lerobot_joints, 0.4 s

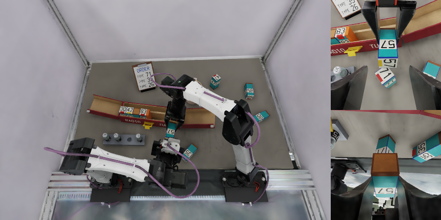R joints 47 117 107 -79 -15 57, 211 18 143, -20 20 -96, -21 -97 -15, 35. L joints -98 84 54 -49 -77 -70, 123 33 173, 96 -18 -23, -22 -97 -14, 69. Camera -157 10 965, 49 4 -87, 0 -100 -5
{"right_j1.pos": 46.5, "right_j2.pos": 117.2, "right_j3.pos": 107.3, "right_j4.pos": -79.0, "right_j5.pos": -14.7, "right_j6.pos": 57.4, "right_grip.pos": 39, "left_j1.pos": -97.6, "left_j2.pos": 84.0, "left_j3.pos": 54.4, "left_j4.pos": -48.9, "left_j5.pos": -77.3, "left_j6.pos": -69.6, "left_grip.pos": 75}

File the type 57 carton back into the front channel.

{"right_j1.pos": 46.5, "right_j2.pos": 117.2, "right_j3.pos": 107.3, "right_j4.pos": -79.0, "right_j5.pos": -14.7, "right_j6.pos": 57.4, "right_grip.pos": 26, "left_j1.pos": -88.3, "left_j2.pos": 80.6, "left_j3.pos": 40.2, "left_j4.pos": -6.7, "left_j5.pos": -72.9, "left_j6.pos": -36.1, "left_grip.pos": 76}
